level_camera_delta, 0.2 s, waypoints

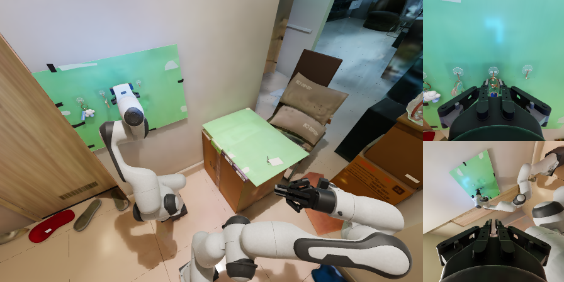R 241 556 291, -95 6 31, -9 89 -45, 11. L -453 478 788, -49 22 84, 86 -1 50, 22. Camera 1512, 0 72 69, 100 0 0

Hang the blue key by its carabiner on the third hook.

R500500500500500500501 L501503498501500501478
